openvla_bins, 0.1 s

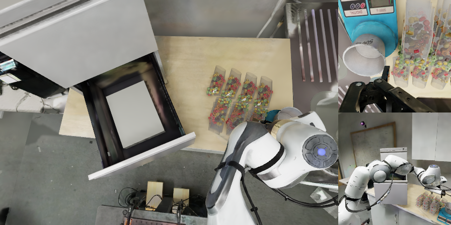R 384 47 709, 22 -10 97, -94 -27 19, 88. Camera 952, -11 -24 -96

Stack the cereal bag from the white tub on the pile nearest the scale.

127 135 112 128 128 128 255
